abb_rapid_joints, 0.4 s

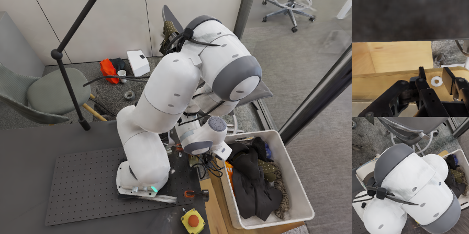R joints 19 27 1 -170 9 195 10, 258 80 65, -2 -2 -100, -1 100 -2, 30. Camera 76 -287 1028, 5 56 -83, 100 -9 0
MoveAbsJ [19.2,26.8,0.8,-169.8,9.2,195.2,10.0], vmax, fine, tool0;
g_MoveTo 30.3;

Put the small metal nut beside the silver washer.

MoveAbsJ [33.0,-1.6,-17.0,-168.5,-4.4,148.4,8.1], vmax, fine, tool0;
